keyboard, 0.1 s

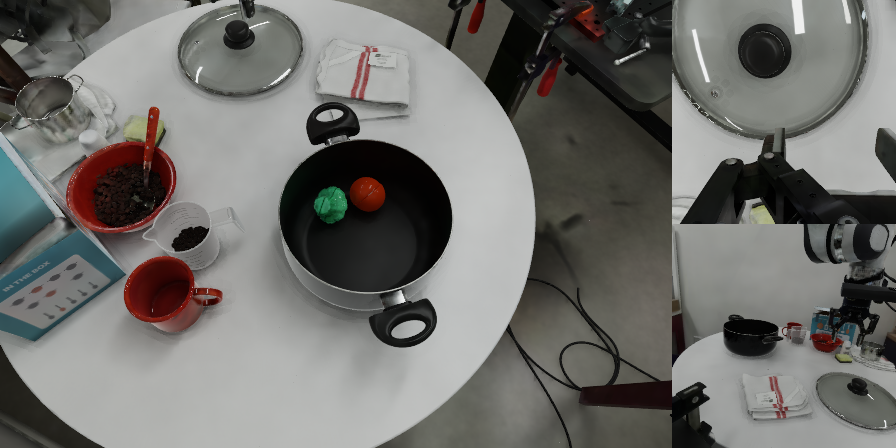R -167 503 648, -1 100 -1, 81 0 -59, 68. Camera 661, 0 89 45, 100 0 0

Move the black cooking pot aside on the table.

> d3 f1 s10 x1
